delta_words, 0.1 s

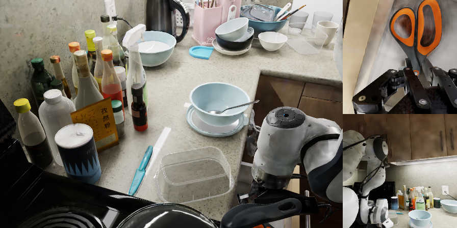R 235 699 457, 3 100 0, -100 3 -4, 25. Camera 593, 0 61 79, 100 0 0

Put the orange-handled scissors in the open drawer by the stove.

R left 4 down 5 near 2 tipleft 2 close 21
